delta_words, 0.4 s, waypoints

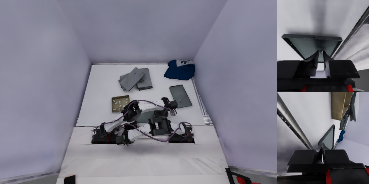R -29 947 250, -4 55 83, 10 -83 55, 0. L 151 941 302, -1 100 -1, 11 -1 -99, 18. Camera 969, 0 87 50, 100 0 0

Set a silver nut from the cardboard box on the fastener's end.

R left 1 down 2 near 1 tipnear 1 L right 3 down 5 away 1 cw 28 close 18
